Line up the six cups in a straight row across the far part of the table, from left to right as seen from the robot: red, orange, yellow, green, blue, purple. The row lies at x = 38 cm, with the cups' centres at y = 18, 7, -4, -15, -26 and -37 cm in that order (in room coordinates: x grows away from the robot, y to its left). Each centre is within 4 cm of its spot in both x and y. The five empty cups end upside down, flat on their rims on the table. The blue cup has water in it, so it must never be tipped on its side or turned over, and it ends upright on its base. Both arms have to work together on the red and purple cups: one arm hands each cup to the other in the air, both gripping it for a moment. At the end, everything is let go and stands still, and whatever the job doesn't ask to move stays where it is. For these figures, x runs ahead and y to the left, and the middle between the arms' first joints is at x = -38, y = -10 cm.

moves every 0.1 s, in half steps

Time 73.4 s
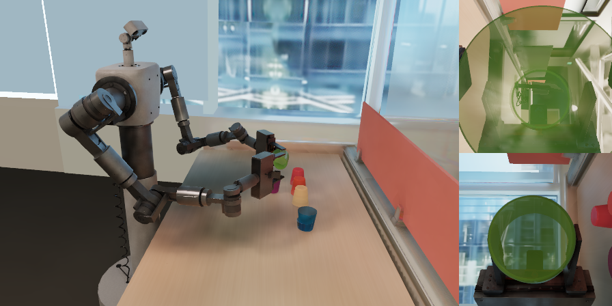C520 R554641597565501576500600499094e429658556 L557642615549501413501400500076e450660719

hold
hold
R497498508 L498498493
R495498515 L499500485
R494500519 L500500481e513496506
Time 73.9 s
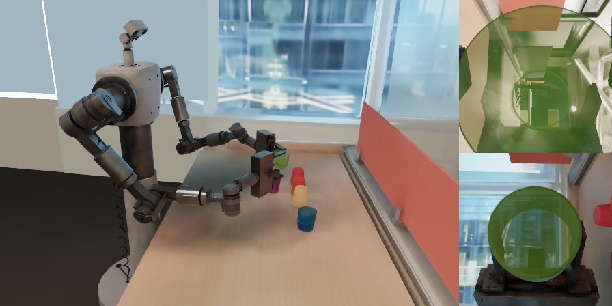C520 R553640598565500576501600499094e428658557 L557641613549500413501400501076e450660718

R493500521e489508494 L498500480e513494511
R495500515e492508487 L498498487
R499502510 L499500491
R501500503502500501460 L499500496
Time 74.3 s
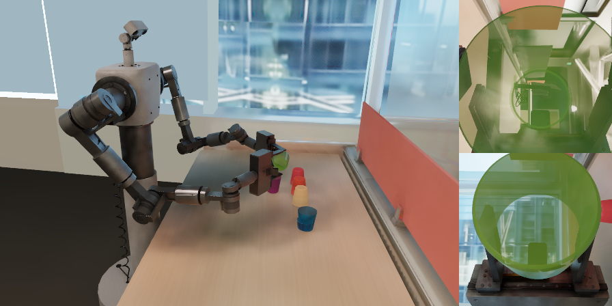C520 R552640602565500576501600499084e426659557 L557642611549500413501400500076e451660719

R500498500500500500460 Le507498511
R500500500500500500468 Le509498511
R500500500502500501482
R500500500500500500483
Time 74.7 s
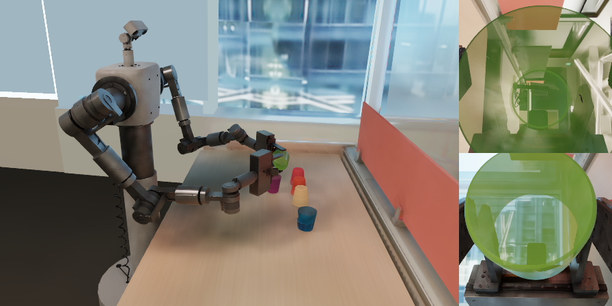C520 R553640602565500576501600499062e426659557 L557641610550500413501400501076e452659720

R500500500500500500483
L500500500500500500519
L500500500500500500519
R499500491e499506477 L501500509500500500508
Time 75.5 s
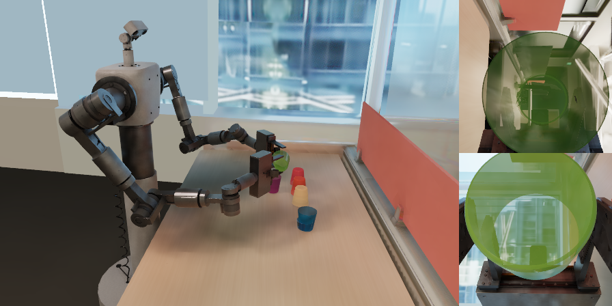C520 R552640597565500576500600500062e426661552 L557641615549501413501400500094e454659726

R497492476496500501490 L503490524504500501500
R499494485 L502494513
R499490485487500502490 L502492513513500498500
R498486480476500503490e519498456 L501486522524500497500
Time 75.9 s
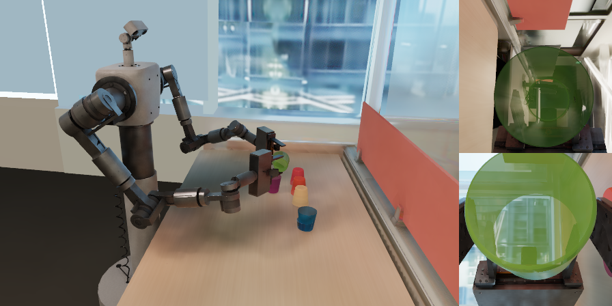C520 R552639594565505576499600495062e427661548 L557641618549505413502400495094e454659727

R500482475468500500490e527494446 L504480525532500494500
R498486474463500503490 L504484525535500495500
R499484472463500503490 L504484525535500495500
R500484475463500503490 L505482523535500495500
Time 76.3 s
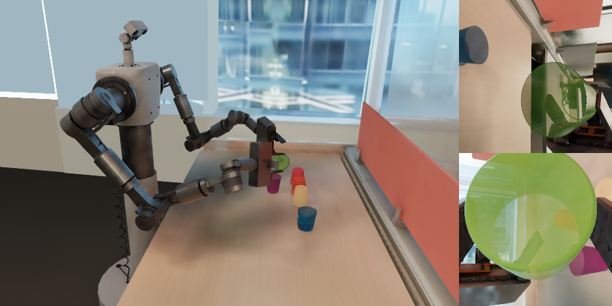C520 R551636589564524572497596471062e434658538 L558637623549525416499404471094e460655727

R501486477464500501490 L504484520535500497500
R501486479466500501490 L503486518533500496500
R501490485476500503490 L502490513524500497500
R501492492485500501490 L504492508515500499500
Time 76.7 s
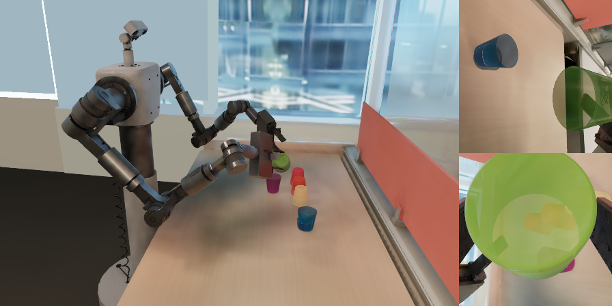C520 R551633585564542564495586449062e443653532 L558634627549543424496414449094e470648726

R499498497494500500490 L501496503507500498500
hold
hold
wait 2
L496524505511502497500e503498505
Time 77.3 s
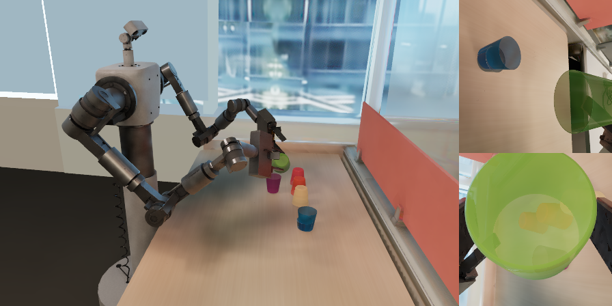C520 R551633585564543564495585447062e444652531 L558634627550545426495416446094e472646727

L490584524546508490500e512490515
L485644558582516483500e522482524
L487666603604520478500e528478530
L493648635606520478500e525476532
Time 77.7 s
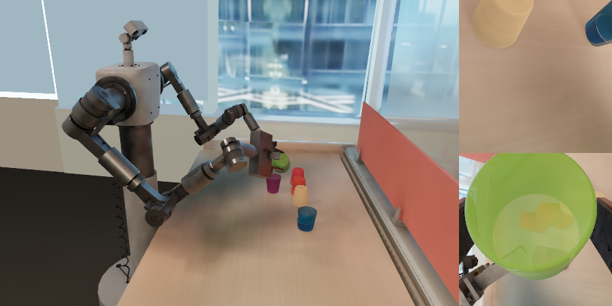C520 R551633585564543564495585447062e444652531 L555664642550575457477464410094e475643731

L499604635590516482500e522480528
L503554594559510488500e515486518
L502516539523504495500e506494506
L502500507
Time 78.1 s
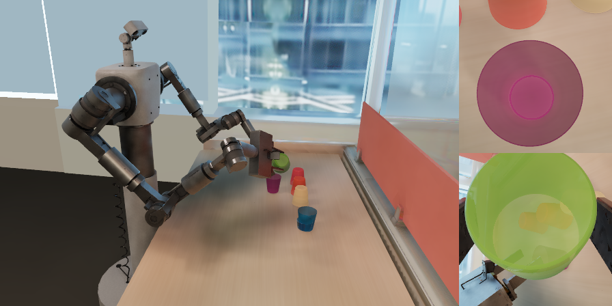C520 R551633585564543564495585447062e444652531 L555675658554582482470499405094e478641735

L500500500
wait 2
R508506501498500499490e505496504
R531524508489500501490e516488516
R556548521478500501490e530478529
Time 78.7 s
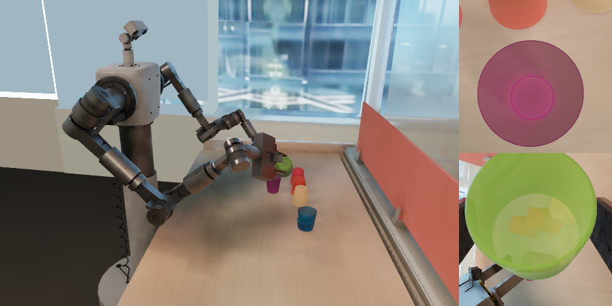C520 R554636584564546561494582444062e445652532 L555675658554582482470499405094e478641735

R575564535468498500490e542468544
R580582544460494499490e547458556
R576592551449488500490e551450563
R565596553441484499490e550444565
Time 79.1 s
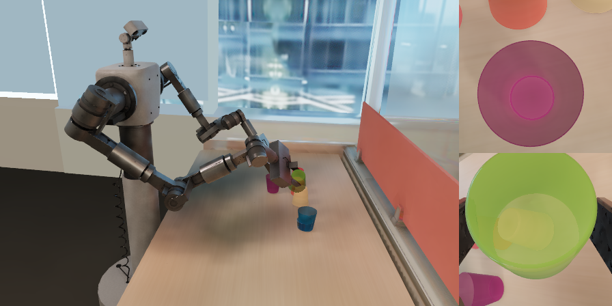C520 R572657593561566545499557418061e455642544 L555674658554582482470499405094e478641735

R553590549437480498490e545442568
R540582539436476496490e537442565
R528566530440474497490e531446559
R518550521446474497490e526450549
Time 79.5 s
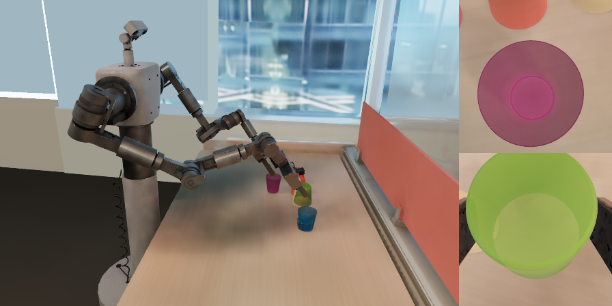C520 R579674600556580522516515402061e463631556 L555674658554582482470499405094e478641735

R513530513459480497490e517462537
R506516506475488498490e509478522
R503504503490494499490e504490508
hold
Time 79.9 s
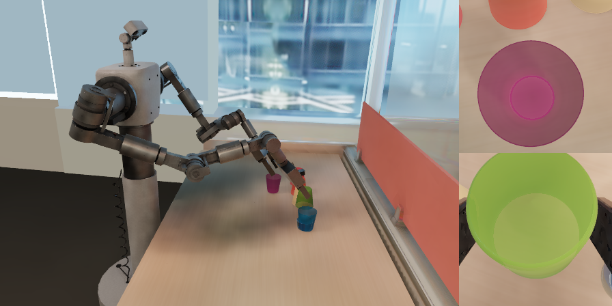C520 R580677601556582513524499403061e465626561 L555674658554582482470499405094e478641735

hold
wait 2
R500508500 L503508503
R498518499 L504518506
R496524499 L504524506
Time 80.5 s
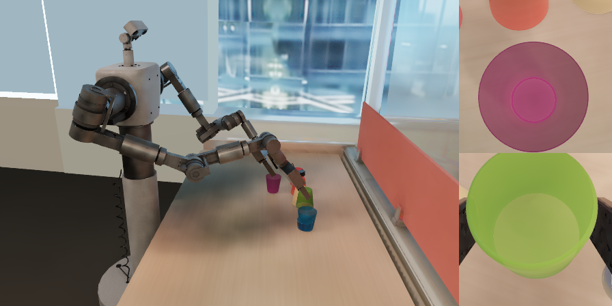C520 R581679601556582513524499403061e464627561 L556676658554582482469499405094e477642735

R496526499 L504526506e477524486
R498526499 L503526505e474526483
R500528500 L498528499
R500528500 L500526500
